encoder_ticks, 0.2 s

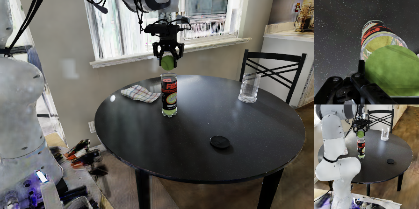R joints 28 12 -29 -109 7 118 -24, 602 15 261, -1 0 -100, -37 93 0, 66. Camera 10 -572 490, 59 67 -46, 74 -67 -4
2366,2185,1724,812,2126,3395,1775,66

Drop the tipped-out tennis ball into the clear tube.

2364,2205,1727,789,2143,3442,1763,26
